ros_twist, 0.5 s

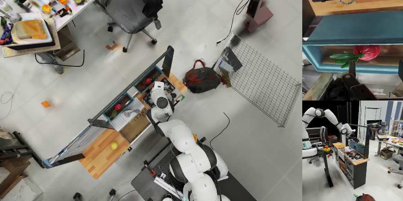R 762 -276 235, 50 -21 -84, 12 98 -17, 58. Camera 509 -46 1499, 14 -12 -98, -66 -75 0

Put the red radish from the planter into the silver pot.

twist: {linear: {x: 0.000, y: 0.000, z: 0.000}, angular: {x: 0.00, y: 0.00, z: 0.00}}
gripper: {position: 0.059}
